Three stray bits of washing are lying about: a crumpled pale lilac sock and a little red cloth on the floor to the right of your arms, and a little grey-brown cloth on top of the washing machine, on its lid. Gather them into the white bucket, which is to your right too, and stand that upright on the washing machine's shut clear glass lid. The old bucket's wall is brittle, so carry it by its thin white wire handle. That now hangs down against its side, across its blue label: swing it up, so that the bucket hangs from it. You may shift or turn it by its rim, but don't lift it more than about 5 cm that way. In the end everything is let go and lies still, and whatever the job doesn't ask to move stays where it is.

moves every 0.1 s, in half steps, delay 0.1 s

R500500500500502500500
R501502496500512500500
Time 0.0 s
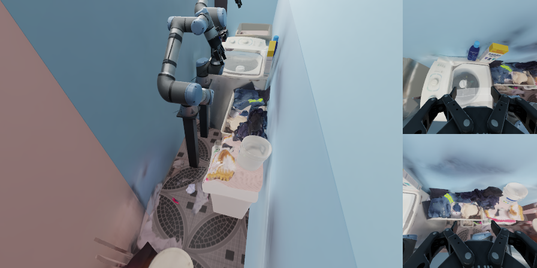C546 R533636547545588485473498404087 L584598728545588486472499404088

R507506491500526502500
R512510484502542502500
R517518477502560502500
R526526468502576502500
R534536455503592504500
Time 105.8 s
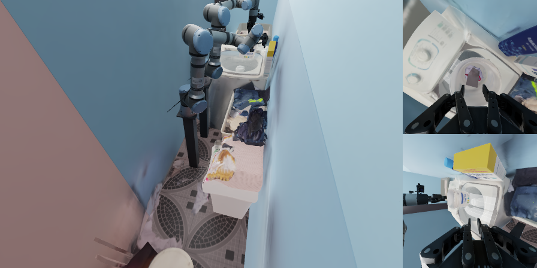C546 R595647641510563577497578437021 L615656738501600502529501404051

L499448490
L499474494
L499490496
hold
L500508500
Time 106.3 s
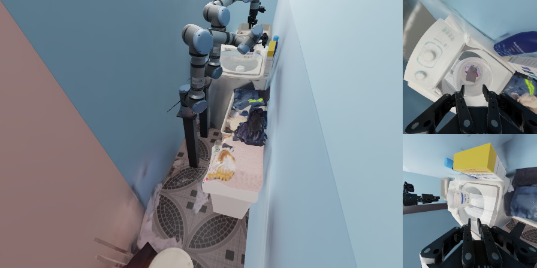C546 R595647641510563577497578437021 L615646736501600502529501404051

L500510502
L500510502
L500510502
L500506502
L500504502
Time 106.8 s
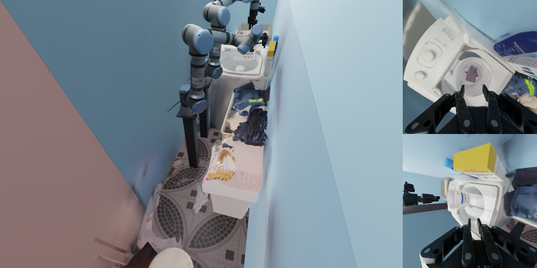C546 R595647641510563577497578437021 L615646736501600502529501404051

hold
hold
hold
hold
hold
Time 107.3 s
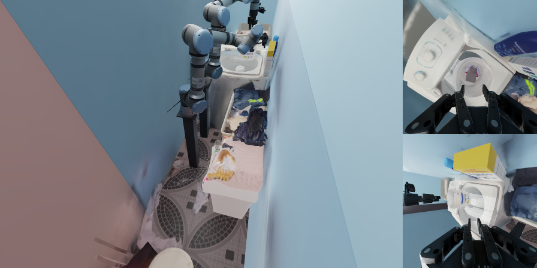C546 R595647641510563577497578437021 L615647736501600502529501404051

hold
hold
hold
hold
hold
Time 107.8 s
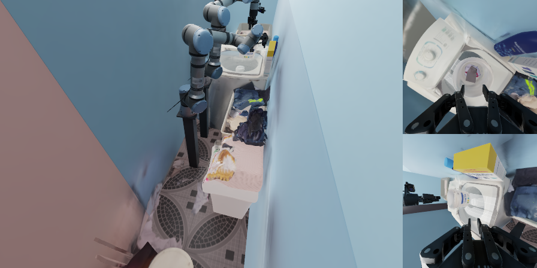C546 R595647641510563577497578437021 L615647736501600502529501404051

hold
hold
hold
hold
hold
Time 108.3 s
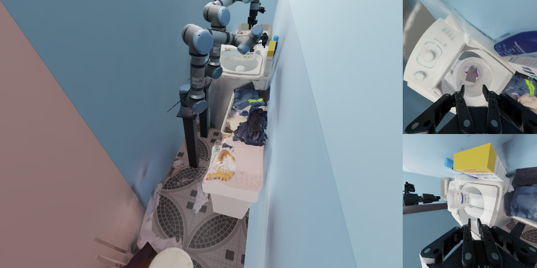C546 R595647641510563577497578437021 L615647736501600502529501404051

done
